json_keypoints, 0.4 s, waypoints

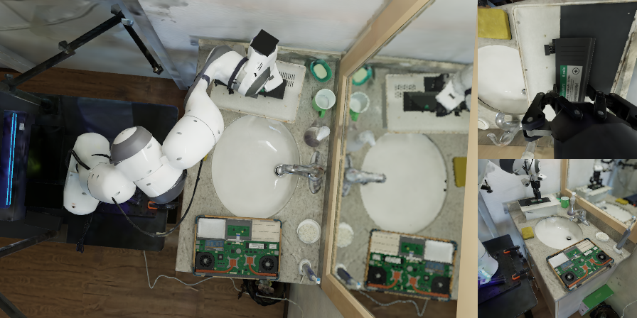R 510 378 108, -2 -8 -100, 13 99 -8, 74. Camera 475 24 1512, 0 5 -100, 100 8 0
{"arm": {"points": [511.6, 388.0, 227.8, 503.7, 331.7, 112.2, 515.4, 424.5, 104.3]}}

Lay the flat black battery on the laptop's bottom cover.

{"arm": {"points": [512.9, 387.2, 226.0, 504.2, 324.1, 111.0, 517.8, 430.4, 101.9]}}
